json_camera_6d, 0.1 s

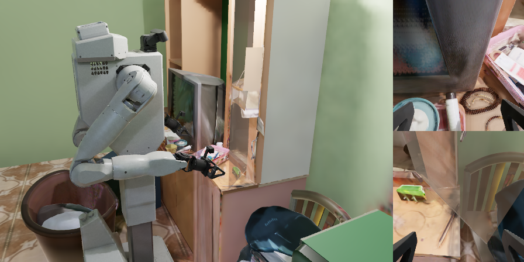R 110 191 1705, 86 24 45, 37 32 -87, 89. L -69 8 2133, 75 44 50, 38 33 -86, 89. Camera 888, 0 -94 -34
{"right": {"position": [0.110, 0.191, 1.705], "rotation": [0.351, -0.918, -0.183, 0.368, 0.315, -0.875], "gripper": 0.089}, "left": {"position": [-0.069, 0.008, 2.133], "rotation": [0.545, -0.835, -0.078, 0.381, 0.329, -0.864], "gripper": 0.089}}

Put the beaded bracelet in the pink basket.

{"right": {"position": [0.110, 0.191, 1.705], "rotation": [0.351, -0.918, -0.183, 0.368, 0.315, -0.875], "gripper": 0.089}, "left": {"position": [-0.069, 0.016, 2.128], "rotation": [0.568, -0.819, -0.082, 0.360, 0.337, -0.870], "gripper": 0.050}}
